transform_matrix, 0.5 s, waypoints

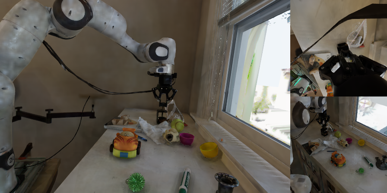R 644 272 106, 2 0 -100, 91 -42 2, 31. Camera 329 -562 266, 24 96 -14, 97 -23 8
matrix: 0.418 0.908 0.023 0.644 0.909 -0.418 0.004 0.272 0.013 0.020 -1.000 0.106; gripper: 0.031

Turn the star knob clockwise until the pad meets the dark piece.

matrix: 0.437 0.899 0.000 0.639 0.899 -0.437 -0.009 0.279 -0.008 0.003 -1.000 0.101; gripper: 0.000
